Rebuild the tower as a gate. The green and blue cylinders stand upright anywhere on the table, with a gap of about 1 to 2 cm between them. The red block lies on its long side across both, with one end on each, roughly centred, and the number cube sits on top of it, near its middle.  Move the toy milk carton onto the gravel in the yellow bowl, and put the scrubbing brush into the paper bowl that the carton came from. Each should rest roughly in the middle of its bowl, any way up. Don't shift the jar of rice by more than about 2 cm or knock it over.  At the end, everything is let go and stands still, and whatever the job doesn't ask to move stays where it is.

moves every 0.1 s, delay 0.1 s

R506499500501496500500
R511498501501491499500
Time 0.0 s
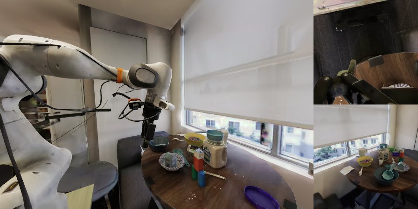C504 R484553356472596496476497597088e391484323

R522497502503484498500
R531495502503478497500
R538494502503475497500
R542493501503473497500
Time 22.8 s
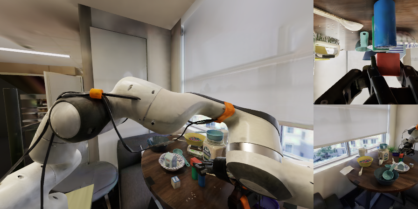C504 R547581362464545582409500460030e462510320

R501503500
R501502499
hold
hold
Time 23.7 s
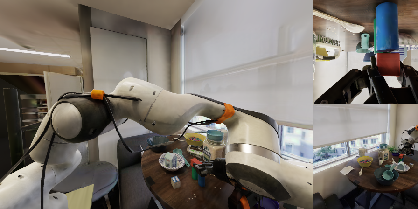C504 R547582363464545582409500459038e462510320

R500500499500500500520
R500500499500500500512
hold
hold
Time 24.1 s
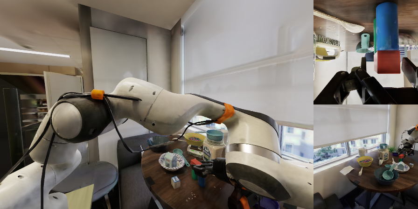C504 R547582363464545582409500459058e462510320

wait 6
R502488495497500499500
R505477490494500498500
R497463482487501495500
R486451478482502494500
R469459479479503493500
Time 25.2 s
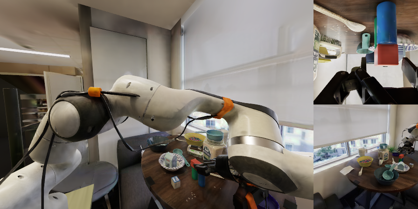C504 R549577358466554577409502459058e458507321

R456471484477505493500
R457487493482505495500
R453507498484505496500
R453522498486506496500
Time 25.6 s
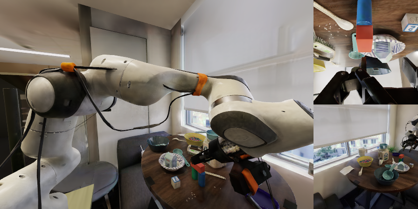C504 R541569352472571565409501460058e445496323

R454530496486506496500
R461523498490505497500
R465519499492505497500
R470516499493504497500
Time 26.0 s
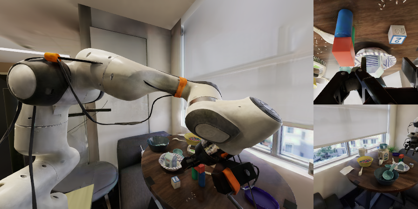C504 R533577351477579556408500462058e435490325

R473516499493504497500
R476515500493504498500
R478512501494504498500
R481510501495504499500
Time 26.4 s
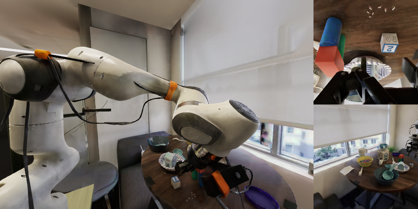C504 R528582349480583551407500463058e429488326

R483508502496504499500
R484507502496504499500
R485507502496504499500
R485506502496503499500
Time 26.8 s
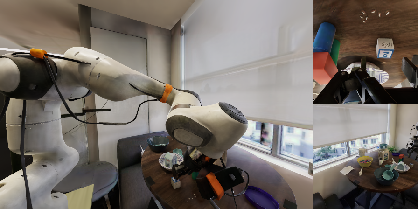C504 R526584349482585549407501464058e426487326

R486503503497503500500
R488501504498503500500
R490499504498503500500
R492499504499503500500
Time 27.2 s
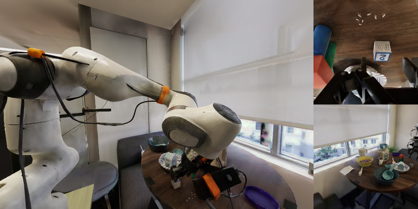C504 R524585348482586547407501464058e424486326

R492499504499503500500
R492499504499503500500
R493499504499503500500
R494499503
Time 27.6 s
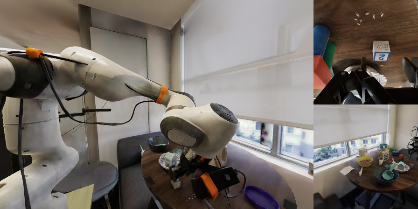C504 R523585349483587547406500465058e423486326

R497499502
hold
hold
R502501499
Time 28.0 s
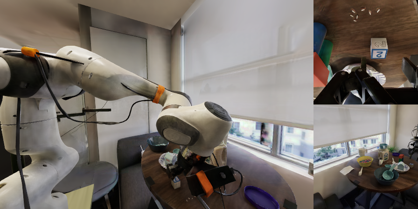C504 R522585350484587547406501467058e421486327

R502501499
R502501499
R502501499
R502501499
R502501499
R502501499
R502501499
R502501499
R502500499
R502500499
R502499499
R502499499
hold
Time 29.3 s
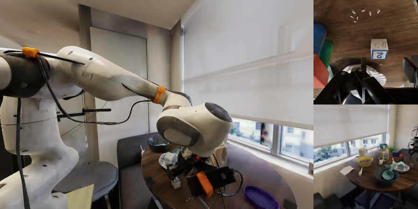C504 R522585350484587547406500467058e421486327

hold
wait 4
R497511506
R496522512
R494531517
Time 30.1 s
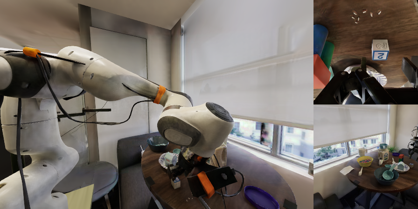C504 R523586350483587547406500467058e422486327

R494537521
R494532521
R495525519
R497514514502502499500
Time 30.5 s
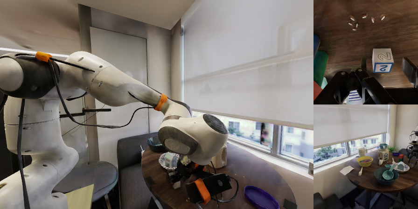C504 R521596353482587545406498465058e425487328

R498506511503502498500
R499501509503502498500
R499500508503502498500
R498500508502502498460
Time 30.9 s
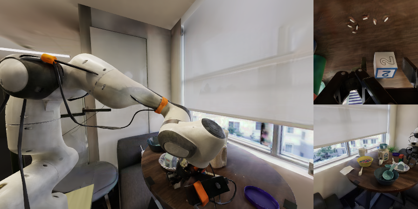C504 R521598354482587545406498466058e426487328

R498500507502501498460
R497500506502501498460
R497499505501500499460
R497498503501500499464
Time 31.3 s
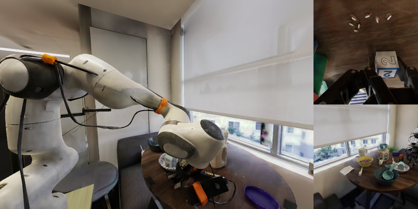C504 R521598356483587547406500467031e425487328

R497497501500500500470
R498498500500500500470
R500498499500500500470
hold
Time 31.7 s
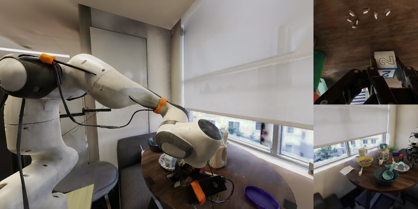C504 R521598356483587547406500467031e424486328

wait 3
R500488499
R500475499500499500490
R500453499500497500490
R500434499500496501490
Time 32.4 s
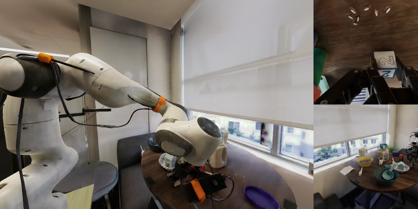C504 R521594357484586548406502466031e422486328

R511426500499495502490
R522427500497495502490
R534449502497495503490
R543472504496495503490
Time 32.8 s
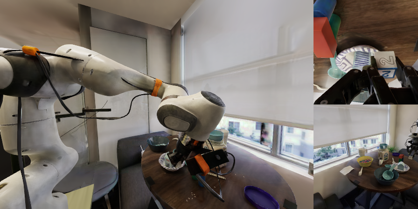C504 R525571358484586549408505462031e421486328

R546491504496496504490
R540504503496496505490
R536510503496497506490
R531512502496497506490
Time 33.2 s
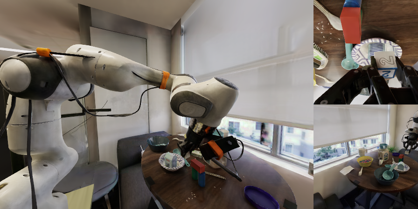C504 R535568361483586548409505459031e429488328

R527510501496498505490
R524509500496498504490
R520507500496498504490
R516506500496498504490
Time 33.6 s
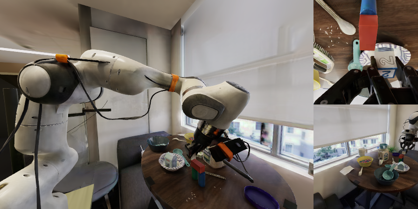C504 R542570362481586548410504457031e436491329

R514506499496498504490
R513507499496499504490
R513507499496499504490
R511507498497499504490
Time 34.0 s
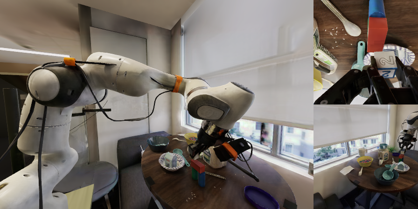C504 R545571362481586547410504456031e440493329

R509506498497499504490
R506506497497499503490
R504505497497499503490
R503504497497500503490
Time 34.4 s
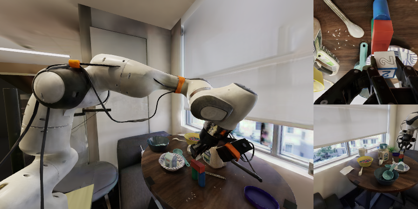C504 R546571363480586547410504456031e442494330

R502504497497500503490
R502504497497500503490
R502504497497500503490
R502504498498500503490
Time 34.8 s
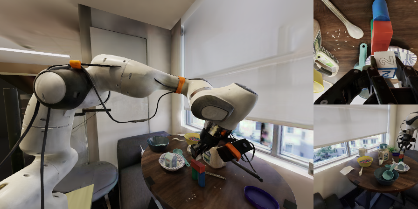C504 R546572362479586546411502455031e443494330

R502502499
hold
hold
hold
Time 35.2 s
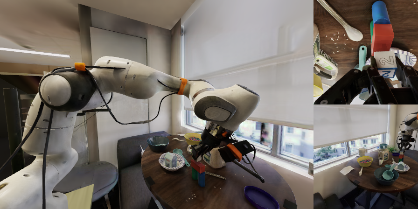C504 R547573362477586545410500455031e445495330

R499499499
hold
hold
R498500501
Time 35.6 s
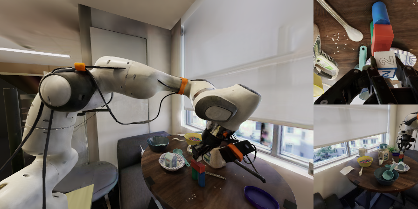C504 R547572362477586545410499455031e445496330

R498500501
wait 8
R499503499
R500505499
R501508499
R502509498
R504510498
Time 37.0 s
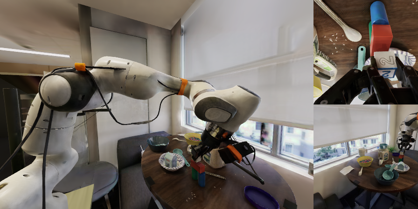C504 R546574362476586545410498455031e445495330

R505508498
R506506499
R506504499
R506504499500499497490
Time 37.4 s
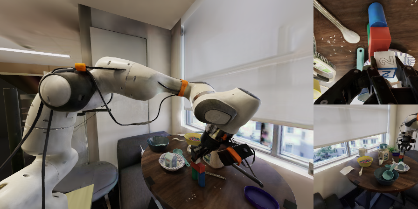C504 R546575362476586545410498456031e445495330

R507503499500499497490
R505503500
R503502500
R502502500
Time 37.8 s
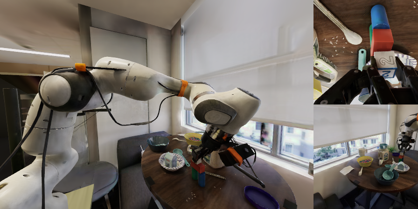C504 R547575361478587545410500455031e445495330

R501502500
hold
hold
hold
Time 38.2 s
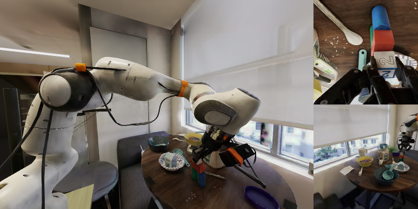C504 R547576361478587545411500455031e445496330

hold
R501500501500500500528
R501500501500500500528
R501500501500500500528
R501500501500500500519
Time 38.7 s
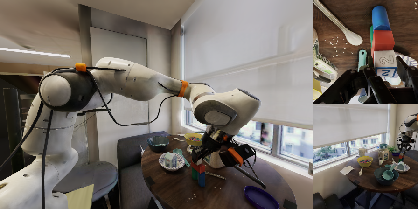C504 R547576361478587545411500455047e445496330

R501500501500500500511
hold
hold
hold
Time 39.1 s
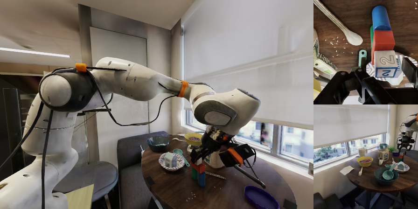C504 R547576362478587545411500455059e445496330

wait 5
R502487496
R504476493
R500465493500505501518
R493458493499510502518
R482465500499518502515
